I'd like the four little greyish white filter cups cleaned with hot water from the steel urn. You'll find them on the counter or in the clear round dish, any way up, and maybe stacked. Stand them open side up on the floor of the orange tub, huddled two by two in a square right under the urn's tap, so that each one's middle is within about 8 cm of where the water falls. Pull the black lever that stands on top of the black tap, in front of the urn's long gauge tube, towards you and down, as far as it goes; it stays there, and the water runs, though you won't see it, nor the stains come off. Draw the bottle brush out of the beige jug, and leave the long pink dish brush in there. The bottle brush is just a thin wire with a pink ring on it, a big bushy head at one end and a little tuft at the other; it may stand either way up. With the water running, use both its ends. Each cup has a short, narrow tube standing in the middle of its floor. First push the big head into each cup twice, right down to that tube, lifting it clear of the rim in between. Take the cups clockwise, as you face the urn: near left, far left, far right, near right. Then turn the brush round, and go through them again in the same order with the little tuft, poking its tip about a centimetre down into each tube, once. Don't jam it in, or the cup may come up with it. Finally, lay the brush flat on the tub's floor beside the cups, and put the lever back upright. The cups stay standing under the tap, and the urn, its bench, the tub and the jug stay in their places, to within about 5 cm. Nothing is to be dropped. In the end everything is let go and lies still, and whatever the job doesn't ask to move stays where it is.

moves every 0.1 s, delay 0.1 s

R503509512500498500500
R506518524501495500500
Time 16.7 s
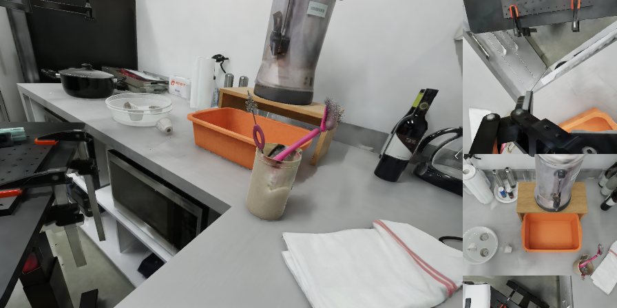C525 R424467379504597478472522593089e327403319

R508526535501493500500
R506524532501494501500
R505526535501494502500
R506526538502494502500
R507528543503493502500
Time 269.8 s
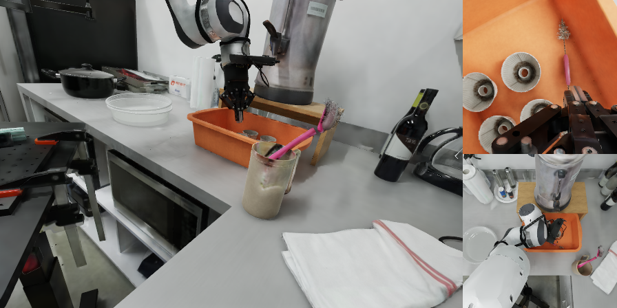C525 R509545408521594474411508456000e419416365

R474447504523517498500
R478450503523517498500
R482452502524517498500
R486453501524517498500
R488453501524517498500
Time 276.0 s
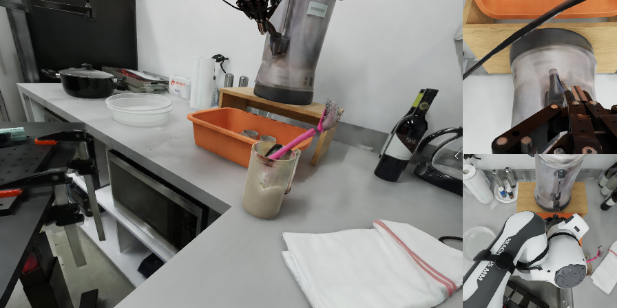C525 R517481415543570557421500561000e391394343

R514477512
R517481515
R519484518
R520489518
R520494518
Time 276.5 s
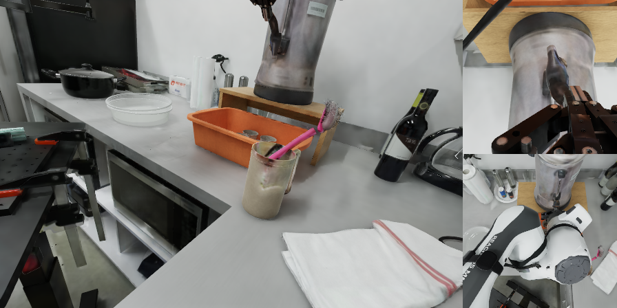C525 R519473418543570557421500561000e390393342

R520499516
R519503514
R519503513
R519503513
R519501514
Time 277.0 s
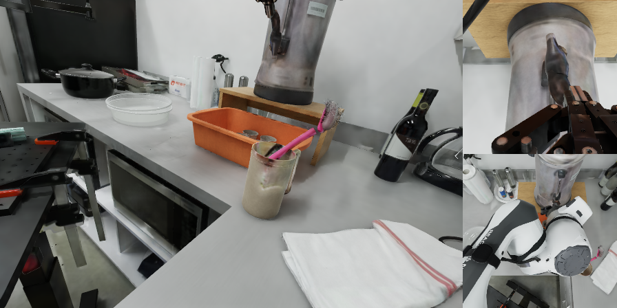C525 R521471421543570557421500561000e391394343

R518501513
R517502511
R515503509
R514504508
R513504507
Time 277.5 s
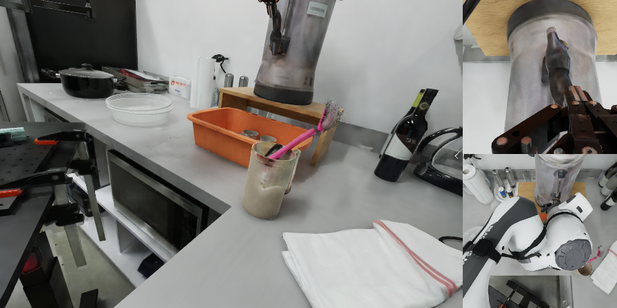C525 R522470423543570557421500561000e393395344

R513504507
R512503506
R510503504
R507502501
R504500501
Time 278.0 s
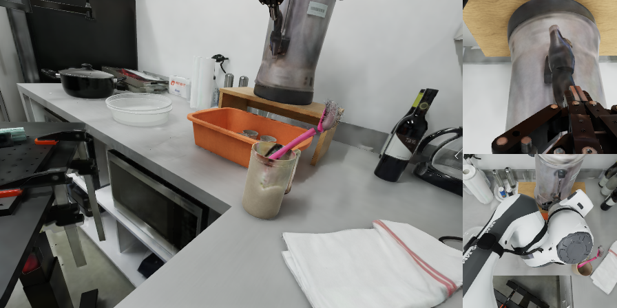C525 R525471424543571556421500561000e396395344

R504500502
R504500502
R495500490
R485500478
R483501475
R471504467498500501500
R460505462496499502500
R459504466496499502500
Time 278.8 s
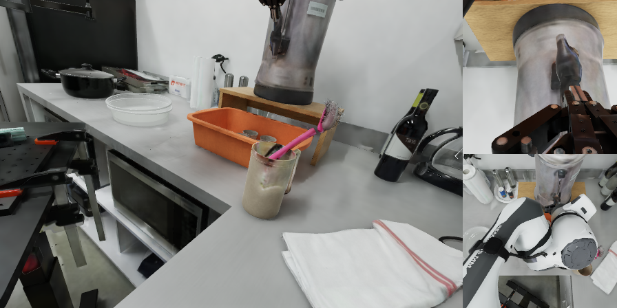C525 R524473420543572555421499562000e394395343

R454507463493499504540
R451511462491499505540
R451515461490499506540
R450517460489500507540
R450518460489500508540
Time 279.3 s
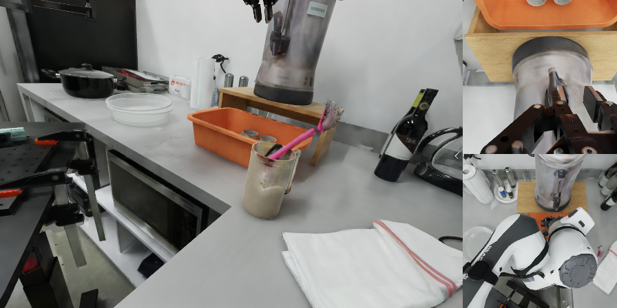C525 R514477410537578550421499561032e386392340

R452517462489500507540
R461511470492501505538
R465509473493501504525
R468508476494501504512
R469508476494501503500
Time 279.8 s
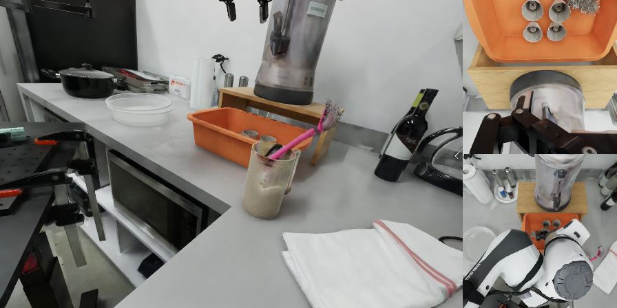C525 R504482402531586541420499561088e379391339

R471507477494501503500
R473506479495500502500
R475504481496500502500
R476503482496500502500
R477503483496501502500
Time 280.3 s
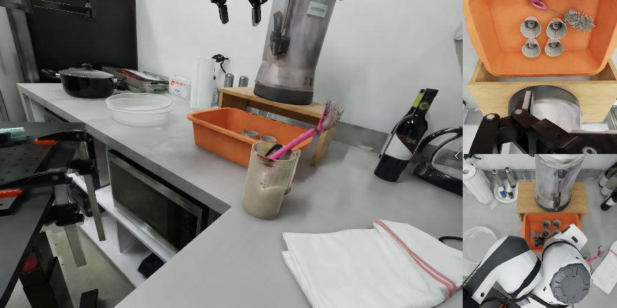C525 R500485398527589537420499560089e376391338

R477503483496501501500
R478503484496501501500
R480502486497501501500
R482500487
R483499489
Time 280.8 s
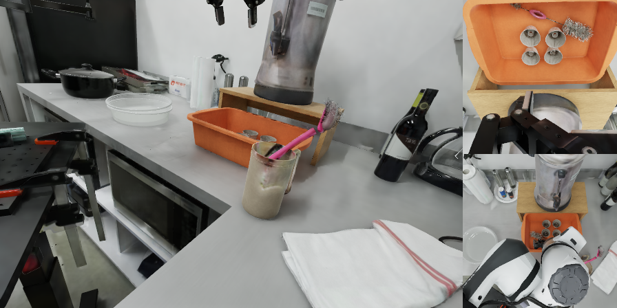C525 R497486396526590535420499561089e375390338

R484499489
R484499489
R486498490
R489497493
R494496496
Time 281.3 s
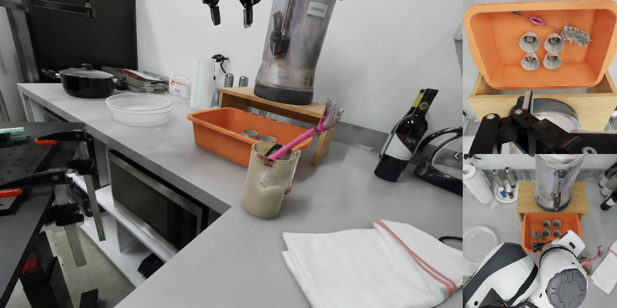C525 R494487393525591534421499561089e372390338

R498497499
hold
R503501502
R504502502
R504502502
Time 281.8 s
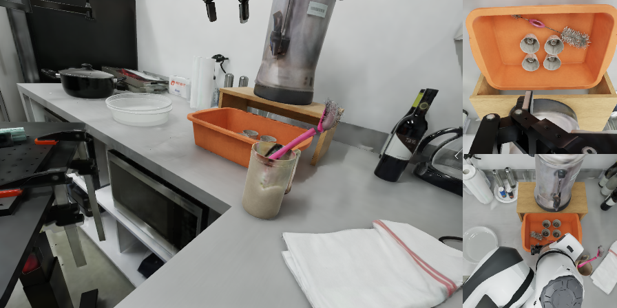C525 R492486392526591533421500561089e369390338

R504502502
R504502502
R504502502
R504502503
R504501503
R504499503
R504498502
R503498502
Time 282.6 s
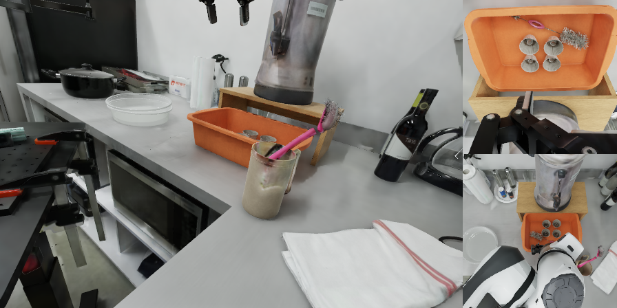C525 R493487392525591533421500561089e370390338

R501498501
hold
hold
hold
hold
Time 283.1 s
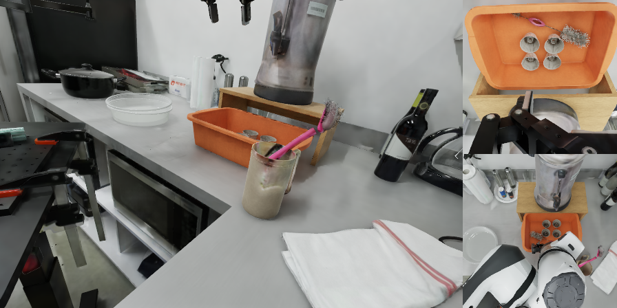C525 R494486393526591533421500561089e370390338

hold
hold
hold
hold
hold
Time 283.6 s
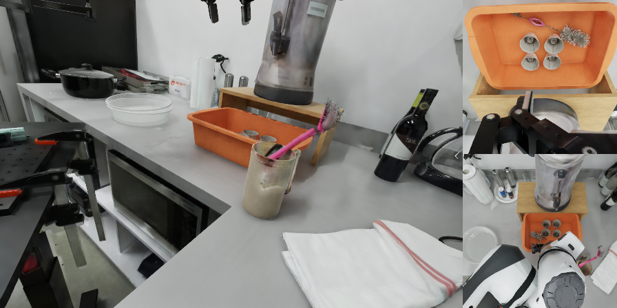C525 R493486393526591533421500561089e370390338

hold
hold
hold
hold
hold
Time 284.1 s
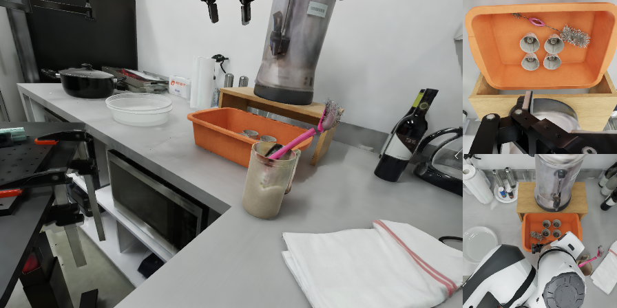C525 R493486393526591533421500561089e370390338

done
